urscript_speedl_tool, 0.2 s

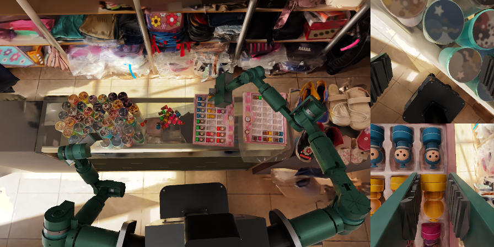R 126 1223 530, -41 91 10, 7 -7 99, 22. L -438 1164 257, -1 96 29, 74 -19 65, 80. Camera 1272, -1 95 30, 100 1 0

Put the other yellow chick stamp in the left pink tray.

speedl(in_tool([0.011, -0.005, 0.003, 0.00, -0.01, 0.02]), a=5) # right
rq_move(195) # right
speedl(in_tool([0.000, 0.000, 0.000, 0.00, 0.00, 0.00]), a=5) # left
rq_move(0) # left
